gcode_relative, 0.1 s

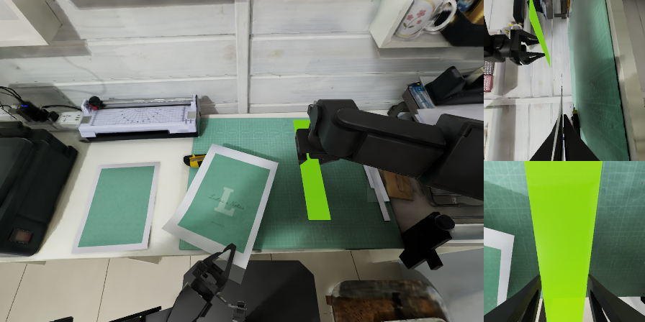R 491 -150 126, -3 0 -100, 0 -100 0, 49. L 283 54 69, 81 -59 -4, -3 2 -100, 1. Base. Camera 217 26 614, 49 0 -87, 0 -100 -1

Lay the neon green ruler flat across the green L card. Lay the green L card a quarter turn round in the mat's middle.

T1 G91 G1 X-0.1 Y2.6 Z-1.5 A0.6 B-0.5 C0.0 S43.0
T2 G91 G1 X11.7 Y-8.1 Z3.3 A-0.3 B0.1 C-5.7 S0.0
